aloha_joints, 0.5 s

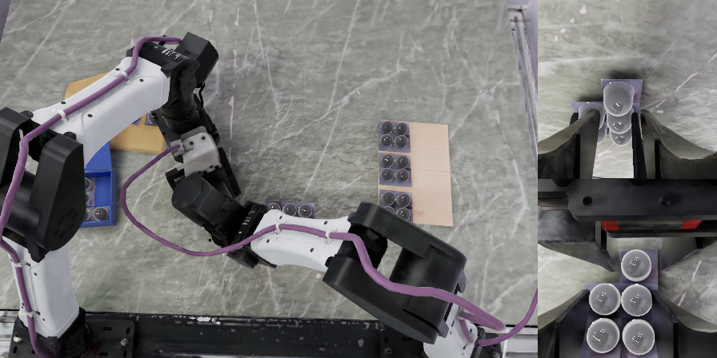R joints 64 121 65 19 29 19, 291 116 32, 76 41 -51, 48 -88 1, 50. L joints -25 121 90 -60 0 -55, 330 121 44, 0 -1 -100, 49 -87 1, 33. Camera 15 -10 833, 33 0 -94, 3 -100 1
[-0.430, 2.109, 1.569, -1.040, -0.008, -0.953, 0.39, 1.114, 2.106, 1.133, 0.340, 0.514, 0.331, 0.58]

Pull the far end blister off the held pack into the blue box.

[-0.430, 2.141, 1.555, -1.015, -0.011, -0.950, 0.38, 1.114, 2.106, 1.133, 0.340, 0.514, 0.331, 0.52]
